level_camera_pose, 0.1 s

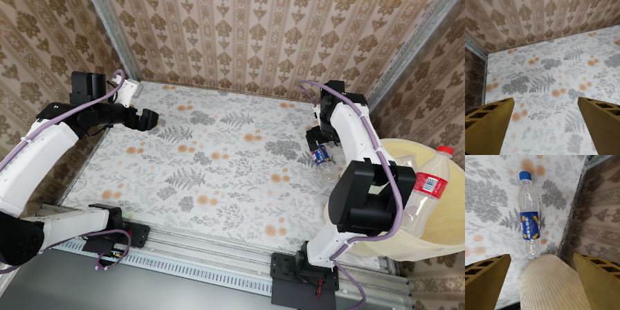R 333 580 423, 41 89 20, 90 -43 8, 92. L -288 505 484, 33 65 68, 90 0 -43, 93. Camera 751, 0 84 54, 100 0 0
R583645356541589520590457508092 L428626371533565568590500457093

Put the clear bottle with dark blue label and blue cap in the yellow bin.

R583653356536592516592463512092 L428626371533565568590500457094
